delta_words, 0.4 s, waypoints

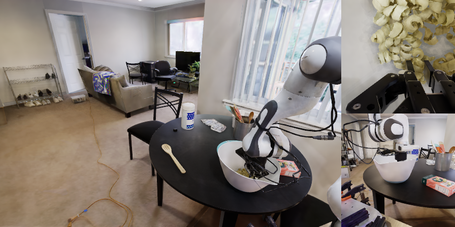R 447 674 664, 0 100 -1, -35 1 94, 20. Camera 706, 0 41 91, 100 -1 0

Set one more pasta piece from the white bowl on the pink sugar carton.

R up 3 away 1 tipaway 0 open 1
